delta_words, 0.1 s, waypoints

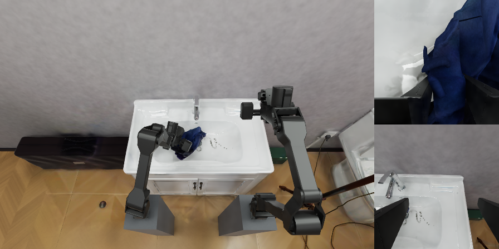R 275 641 468, -1 64 77, 100 0 1, 86. L -67 1082 544, 31 84 45, 84 -1 -54, 32. Camera 1015, -2 86 52, 100 3 0

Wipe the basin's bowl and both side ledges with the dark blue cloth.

R right 0 open 1 L right 6 down 4 near 1 tipaway 0 close 32
